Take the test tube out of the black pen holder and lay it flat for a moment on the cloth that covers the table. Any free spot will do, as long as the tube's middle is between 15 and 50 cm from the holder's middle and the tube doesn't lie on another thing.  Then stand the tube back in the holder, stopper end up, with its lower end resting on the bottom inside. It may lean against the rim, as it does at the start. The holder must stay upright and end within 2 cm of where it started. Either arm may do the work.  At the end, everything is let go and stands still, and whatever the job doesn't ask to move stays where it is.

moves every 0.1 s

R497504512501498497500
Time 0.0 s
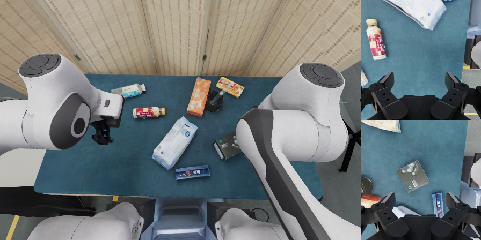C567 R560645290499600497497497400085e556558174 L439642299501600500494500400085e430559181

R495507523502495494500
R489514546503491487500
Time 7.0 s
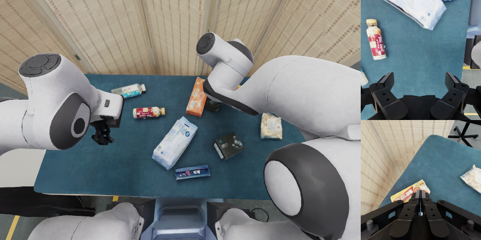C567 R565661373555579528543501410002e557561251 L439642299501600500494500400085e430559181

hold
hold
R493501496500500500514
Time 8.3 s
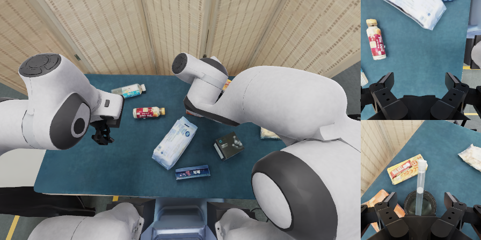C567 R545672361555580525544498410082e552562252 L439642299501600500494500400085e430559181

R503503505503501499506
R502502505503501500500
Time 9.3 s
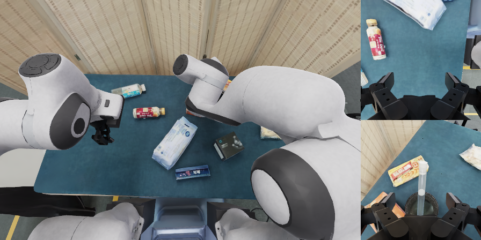C567 R546673363555579527543500410085e552562252 L439642299501600500494500400085e430559181

hold
hold
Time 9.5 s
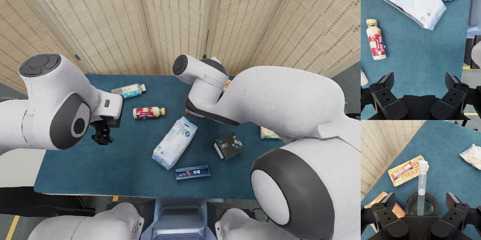C567 R546673363555579527543500410085e552562252 L439642299501600500494500400085e430559181

hold
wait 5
R507510502500503500488
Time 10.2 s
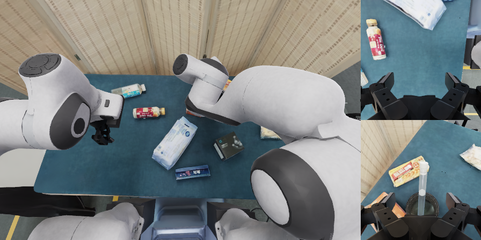C567 R546673363555579527543500410085e552562252 L439642299501600500494500400085e430559181

R514519505500506500488
R521529509500507500481
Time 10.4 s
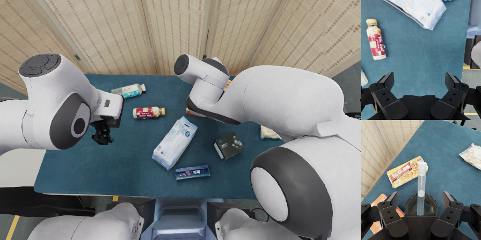C567 R548675363556579526541501409072e552563254 L439642299501600500494500400085e430559181

R524535512500507499489
R522534513500505500479
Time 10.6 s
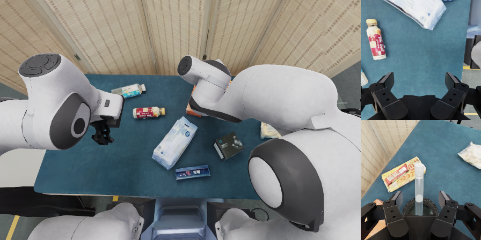C567 R552680364557579523538500407061e552565257 L439642299501600500494500400085e430559181

R518531512500503500488
R512523510500502501490
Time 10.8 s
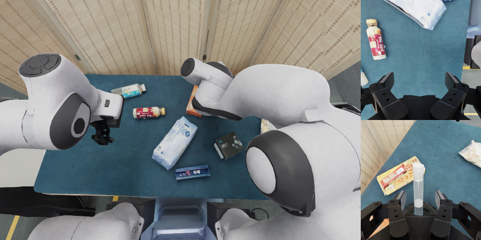C567 R555684365558579522536499407050e553567260 L439642299501600500494500400085e430559181

R508515508
R504508507
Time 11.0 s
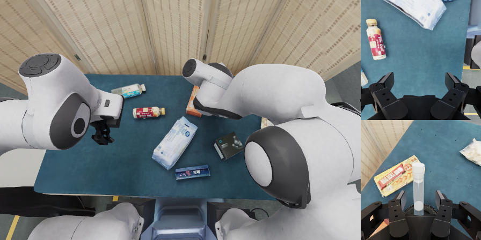C567 R556687366558579521535499406050e553568262 L439642299501600500494500400085e430559181

R502503505
R501501504
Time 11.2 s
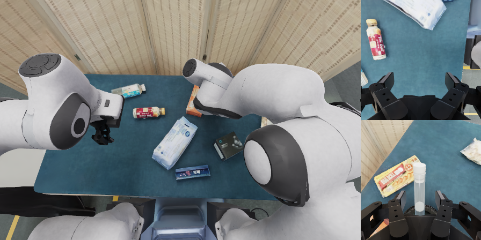C567 R556687366558579521535499406050e553569262 L439642299501600500494500400085e430559181

R501500503
R501501502501500500460
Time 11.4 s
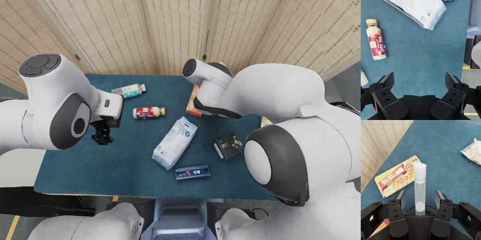C567 R556687366558579521535499406048e553569262 L439642299501600500494500400085e430559181

R501501502501500500460
R501502501501500500460
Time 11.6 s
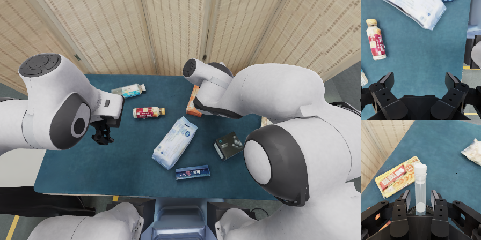C567 R556687367558578522535500406031e553569262 L439642299501600500494500400085e430559181

R500502501501500501464
R500501500500500501474
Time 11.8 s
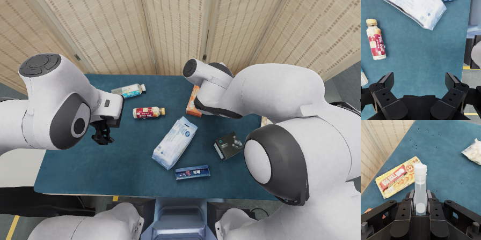C567 R557687367558578522535500406018e553569262 L439642299501600500494500400085e430559181

R499501500500500501482
R499501499500500500482
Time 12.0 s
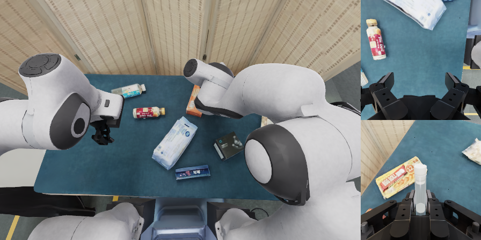C567 R557687367558579522535501406018e554569262 L439642299501600500494500400085e430559181

R499501499500500500482
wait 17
R502492500
R505485501
R511469503
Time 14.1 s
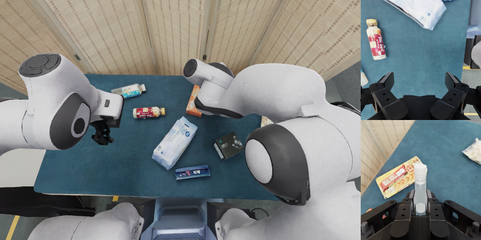C567 R557687367558579522535501406018e554569262 L439642299501600500494500400085e430559181

R517454505
R523437508
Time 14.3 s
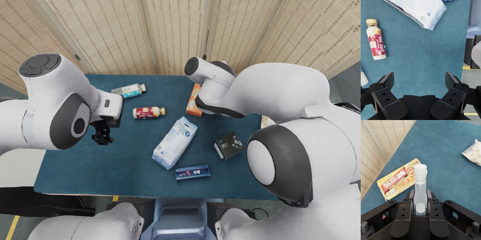C567 R558685368557579522535501406018e554568262 L439642299501600500494500400085e430559181

R526424509
R525426507
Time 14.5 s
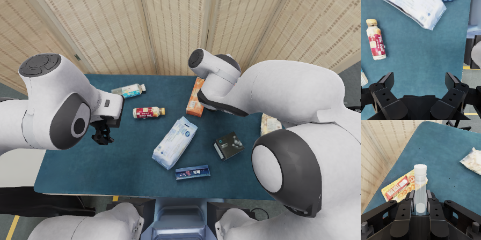C567 R561678369557579523534502406018e555566259 L439642299501600500494500400085e430559181

R521433505
R514453501498498499490
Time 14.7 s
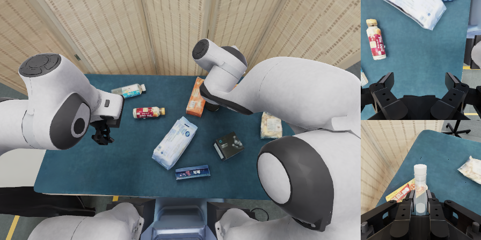C567 R564668371558578523534503406018e556563255 L439642299501600500494500400085e430559181

R508470499497498499490
R504482498497498500490
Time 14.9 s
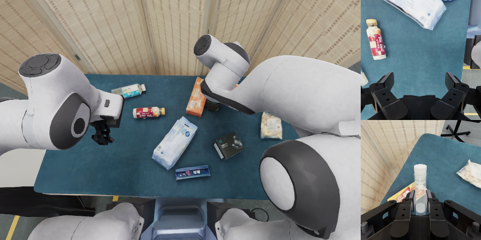C567 R565664371558578523535503406018e556562253 L439642299501600500494500400085e430559181

R503487497497499500490
R503488498
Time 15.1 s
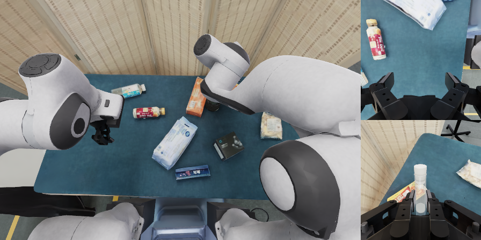C567 R565664371558578523535502406018e556562253 L439642299501600500494500400085e430559181

R504487498
R503487499
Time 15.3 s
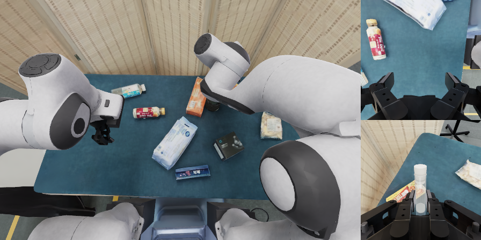C567 R566663371558579522535501406018e556562253 L439642299501600500494500400085e430559181

R503488500
R502492500
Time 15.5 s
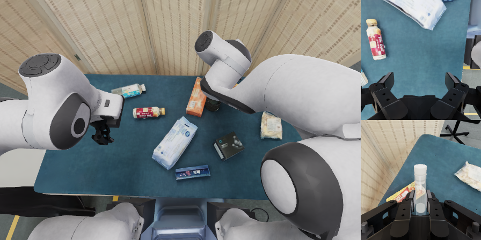C567 R566661371558579522535500406018e556562252 L439642299501600500494500400085e430559181

R501497500
hold
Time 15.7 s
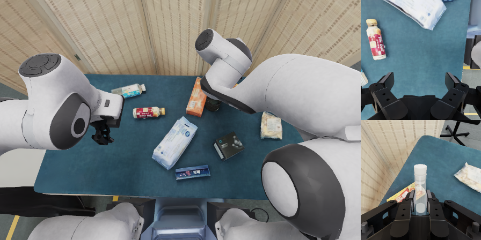C567 R566660371558579522535500407018e556561251 L439642299501600500494500400085e430559181

R500503500
R500503500
R500503500
R500503500
R500503500
R500503500
R500503500
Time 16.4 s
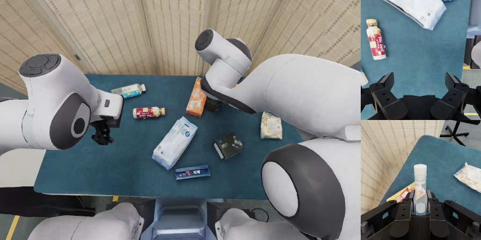C567 R566660371558579522535500406018e556561252 L439642299501600500494500400085e430559181

R500502500
hold
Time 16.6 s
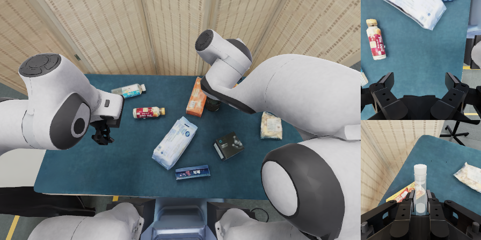C567 R566661370558579522535500406018e556561252 L439642299501600500494500400085e430559181

hold
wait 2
R502503491499499503490
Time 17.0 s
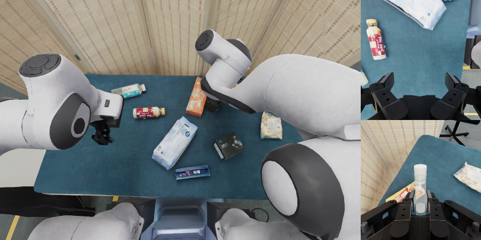C567 R566661370558579521535500406018e556561252 L439642299501600500494500400085e430559181

R505506482498499505490
R511511465496497510490
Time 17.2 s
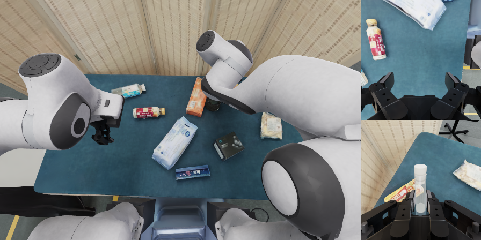C567 R566662369557580520535499406018e556561252 L439642299501600500494500400085e430559181

R517513451494496514490
R524514433492495518490
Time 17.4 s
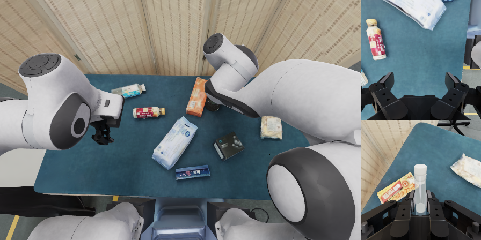C567 R567666365551584518536498407018e557560249 L439642299501600500494500400085e430559181

R528515420491494520490
R529516411491493522490
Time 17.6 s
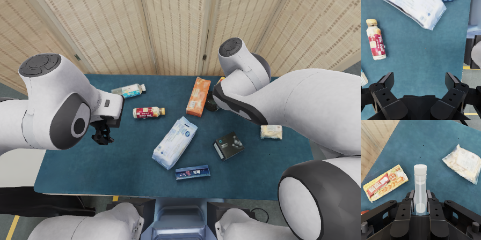C567 R571670356541590514537497407018e559557243 L439642299501600500494500400085e430559181

R529517406491493523490
R527518405492493523490
